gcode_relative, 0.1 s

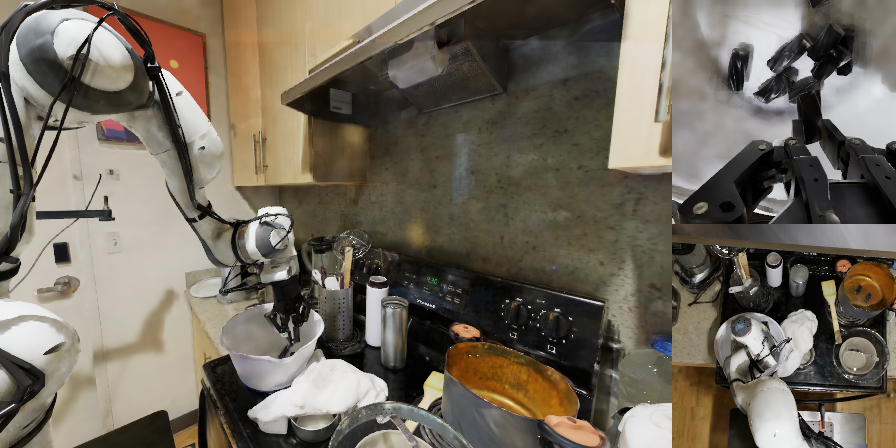R 475 120 113, 0 -17 -99, 100 3 0, 15. Camera 134 -459 502, 64 76 -13, 76 -65 -1

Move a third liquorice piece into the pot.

G91 G1 X3.7 Y-4.3 Z9.2 A0.0 B0.0 C1.4 S15.0
